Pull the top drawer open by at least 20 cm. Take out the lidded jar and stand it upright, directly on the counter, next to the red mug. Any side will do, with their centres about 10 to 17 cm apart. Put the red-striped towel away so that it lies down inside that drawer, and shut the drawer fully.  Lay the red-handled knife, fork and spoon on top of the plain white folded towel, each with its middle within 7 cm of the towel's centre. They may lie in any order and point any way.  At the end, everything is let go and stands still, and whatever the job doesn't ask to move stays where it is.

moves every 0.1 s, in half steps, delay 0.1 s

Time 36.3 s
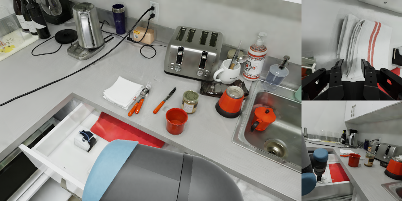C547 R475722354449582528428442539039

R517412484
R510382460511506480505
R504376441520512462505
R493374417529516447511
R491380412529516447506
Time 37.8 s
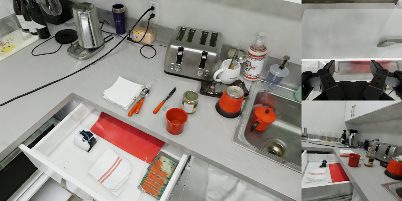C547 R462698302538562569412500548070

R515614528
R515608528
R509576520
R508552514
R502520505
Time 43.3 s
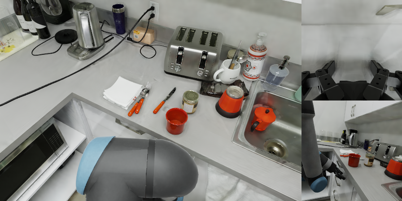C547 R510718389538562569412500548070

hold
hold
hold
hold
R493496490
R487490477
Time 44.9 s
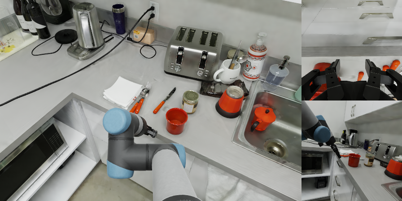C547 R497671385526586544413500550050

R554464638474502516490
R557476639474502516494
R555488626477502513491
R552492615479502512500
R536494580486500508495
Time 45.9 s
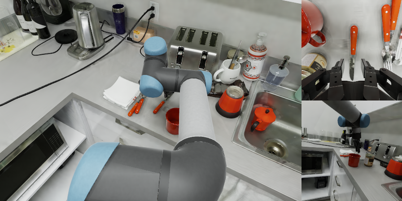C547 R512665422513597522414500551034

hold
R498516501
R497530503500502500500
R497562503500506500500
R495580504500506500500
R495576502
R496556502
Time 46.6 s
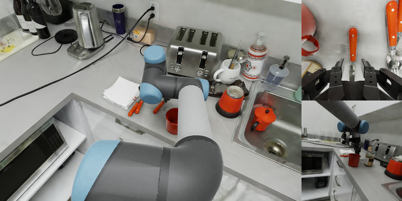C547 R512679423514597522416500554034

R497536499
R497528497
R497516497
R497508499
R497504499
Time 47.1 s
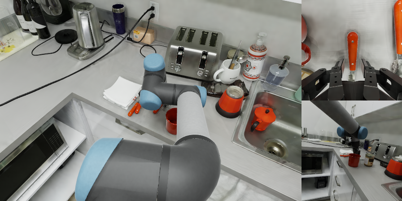C547 R512683423514597522416500554034

R497504499
R497502499
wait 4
R499502498500500500466
R499502498500500500466
R500500500500500500468
R500498500500500500484
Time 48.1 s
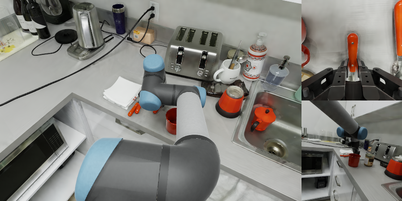C547 R512683423514597522416500554014

R500498500500500500486
R500500500500500500486
R500498500500500500486
hold
R500486500
R500474500
R496440502
R493416503
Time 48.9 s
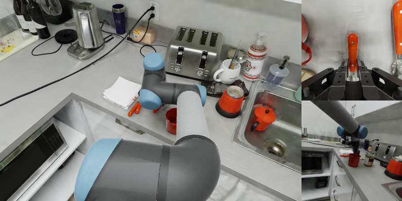C547 R512680423514597521416500554014

R461410516
R429426523
R391456536
R373484540
R362502545500498500490
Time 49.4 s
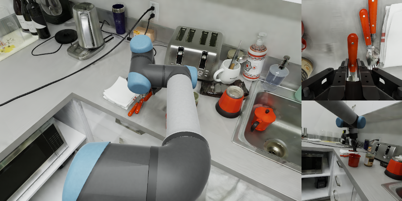C547 R494667429514597522416500554014

R362504545
R362504545
R362504545500498500490
R380512539
R397520534
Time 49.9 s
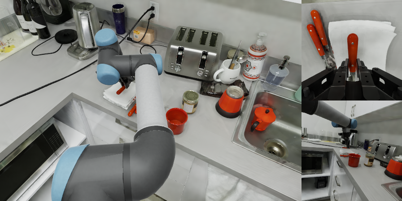C547 R461667440513597522415500552014

R442540518
R475552507
R499546498
R500528500
R500516500
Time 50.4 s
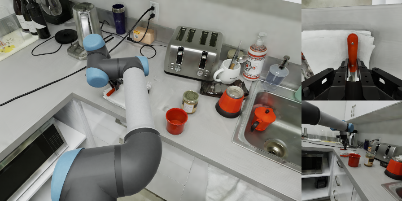C547 R456675441513597522415500552014

R500508500
hold
hold
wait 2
R500502500500498500514
R500502500500498500512
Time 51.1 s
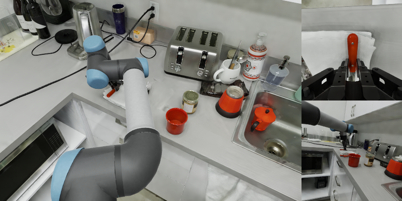C547 R456676441513597522415500552014

R500488500500500500512
R502470499
R528450489498494501500
R554440480498486501500
R599444462496474502500
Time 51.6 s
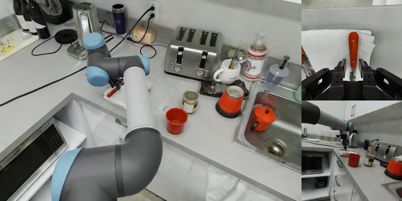C547 R460671439512597521413501549026

R625460452496468502500
R633472448496468502500
R620474454497472503500
R583476471499480503500
R559482480499486503500
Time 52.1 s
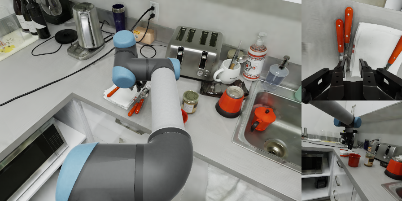C547 R486666429506598519404500528026

R525484493500494500500
R514486496
R503488501
R503492501
R503492501
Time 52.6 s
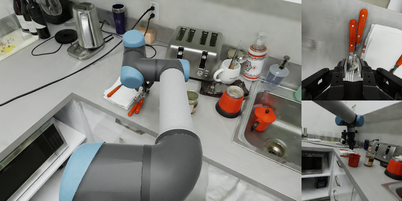C547 R488665428506598519403500526026

R502492499
R502494499
hold
hold
hold
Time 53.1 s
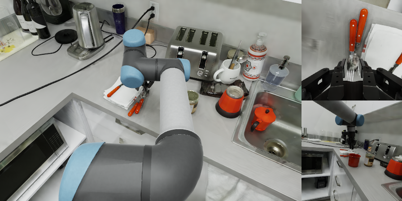C547 R489664428506598519403500526026

hold
R500514500500502500500
R500530500500506500500
R501560497500510500500
R501584497500512500500
R500582496500508500500
R499566498
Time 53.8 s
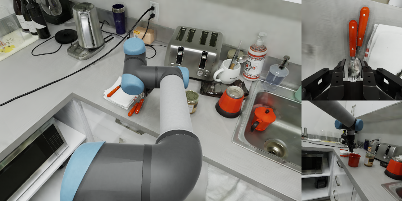C547 R489676428507598520405500532026

R497544499
R497538499
R497526499
R497520497
R497514499
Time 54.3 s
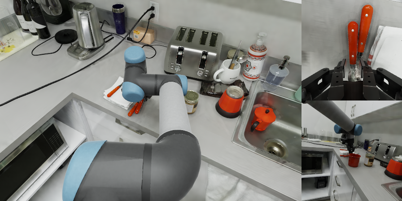C547 R489680428507598520405500532026

R497512499
R497512499
R497512497
R497508499
R499506498
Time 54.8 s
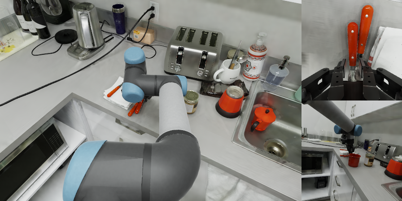C547 R489681428507598520405500532026

R500504500
hold
hold
hold
hold
R500500500500500500474
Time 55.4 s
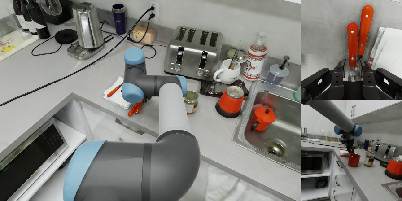C547 R489681428507598520405500532025

R500500500500500500474
R500500500500500500476
R500500500500500500487
R499500498500500500487
R499500498500500500487
R500484500
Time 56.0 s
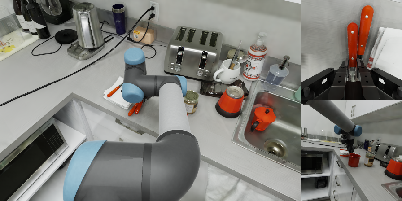C547 R489682428507598520405500532013

R500468500
R493434503
R485406507
R444414528500514500490
R409438546502526499490
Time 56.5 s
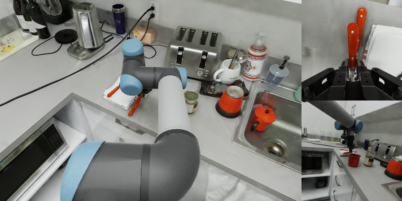C547 R486669429507598519406500534013

R382474560502534499490
R385494557502532499490
R425528538501520502490
R463550519501510502490
R493550503
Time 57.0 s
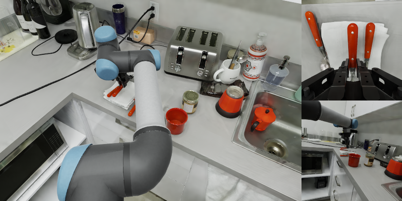C547 R466671439510598517414500552013

R496534502
R500516500
R501506502
hold
hold
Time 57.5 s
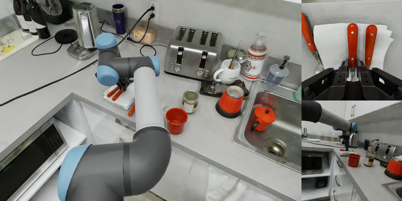C547 R465675440510598518415500552013

hold
hold
R500500500500500500514
R500500500500500500513
R500490500500500500513
R500480500
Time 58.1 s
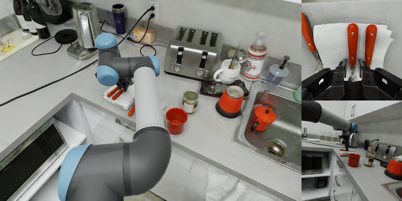C547 R465675440510598518415500552027

R510458489500496500500
R521442477
R548450447500488500500
R571470424502484499500
R576486417502480499500
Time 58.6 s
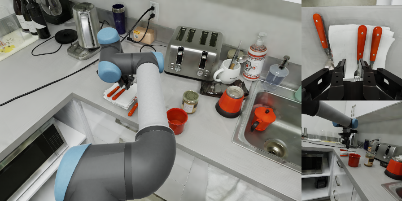C547 R472668431510598517411501546027

R567482430503484501500
R545486453500490500500
R532486468500494500500
R514486487
R508488494
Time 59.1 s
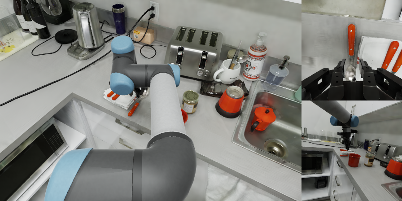C547 R482667421508598518408501539027

R503488501
R503490501
R503490501
R502492499
R502494499
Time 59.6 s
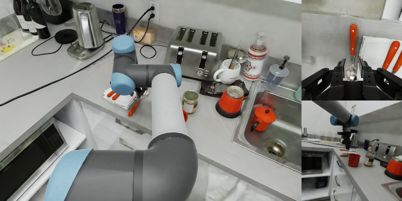C547 R482666421508598518408500539027

hold
hold
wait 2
R499514498
R498530496
R498560495500502500500
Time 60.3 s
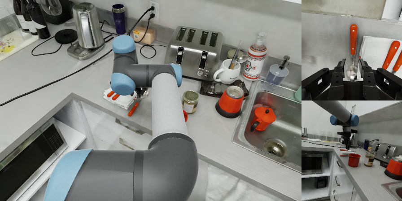C547 R482667420508598519408500539027

R496582495500504500500
R496582495
R497564497
R497544499
R497538499
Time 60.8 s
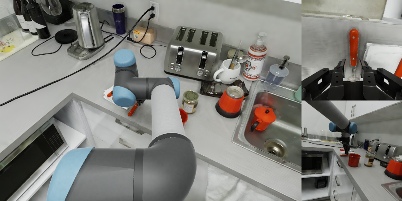C547 R482680420508598519409500541027

R497526499
R497518497
R497514497
R497514497
R497512499
R497512499
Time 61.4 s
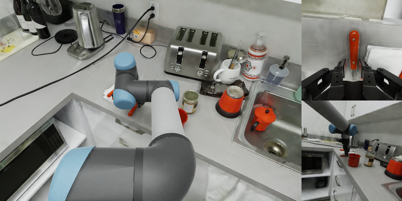C547 R482682420508598519409500541027

R497508499
R499504498
hold
hold
hold
